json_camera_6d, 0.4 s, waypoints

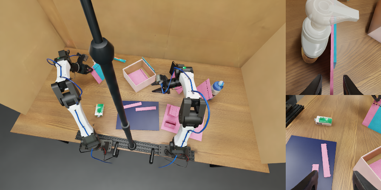R 67 -44 896, -89 22 40, -7 -93 36, 43. L -384 -187 1064, 54 -5 84, 81 29 -50, 25. Camera 1003, 1 -46 -89
{"right": {"position": [0.067, -0.044, 0.896], "rotation": [-0.450, -0.297, -0.842, -0.066, -0.929, 0.363], "gripper": 0.043}, "left": {"position": [-0.384, -0.187, 1.064], "rotation": [0.216, -0.957, -0.193, 0.815, 0.286, -0.504], "gripper": 0.025}}

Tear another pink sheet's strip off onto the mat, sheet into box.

{"right": {"position": [0.067, -0.044, 0.896], "rotation": [-0.447, -0.297, -0.844, -0.066, -0.930, 0.362], "gripper": 0.044}, "left": {"position": [-0.384, -0.185, 1.067], "rotation": [0.217, -0.959, -0.184, 0.817, 0.282, -0.503], "gripper": 0.024}}
